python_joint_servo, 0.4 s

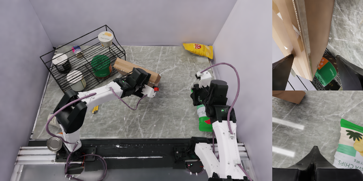R joints -4 43 49 -43 -16 -11, 237 -283 218, 79 21 -57, 26 -96 1, 0. L joints -50 104 78 -19 -16 74, 376 -9 158, 65 -34 -68, -61 31 -73, 86. Camera -181 21 963, 51 -3 -86, -2 -100 2
right.servo_j([-0.078, 0.753, 0.853, -0.748, -0.272, -0.199])
right.gripper.move(0.000)
left.servo_j([-0.868, 1.823, 1.361, -0.340, -0.278, 1.299])
left.gripper.move(0.086)

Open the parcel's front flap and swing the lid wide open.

left.servo_j([-0.904, 1.850, 1.389, -0.369, -0.208, 1.290])
